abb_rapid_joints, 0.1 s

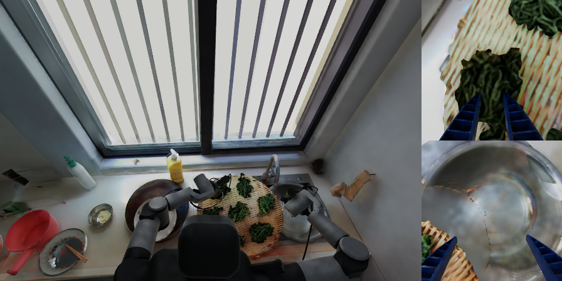R joints -25 -93 33 -104 -61 61 -21, 396 -515 298, 35 -32 -88, -61 -79 4, 100. L joints -79 17 -70 -55 -118 -51 -96, 532 -90 238, 39 -33 -86, -78 -61 -12, 30. Camera -91 -27 1367, 69 -1 -73, 0 -100 1
T_ROB_R: MoveAbsJ [-24.6,-92.6,32.8,-104.1,-61.2,61.3,-21.3], vmax, fine, tool0;
T_ROB_R: g_MoveTo 100.4;
T_ROB_L: MoveAbsJ [-79.2,17.2,-70.3,-55.4,-118.4,-51.3,-96.1], vmax, fine, tool0;
T_ROB_L: g_MoveTo 30.0;

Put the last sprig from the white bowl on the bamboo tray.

T_ROB_R: g_MoveTo 100.3;
T_ROB_L: MoveAbsJ [-79.3,17.0,-70.3,-55.2,-118.5,-51.2,-96.0], vmax, fine, tool0;
T_ROB_L: g_MoveTo 26.0;
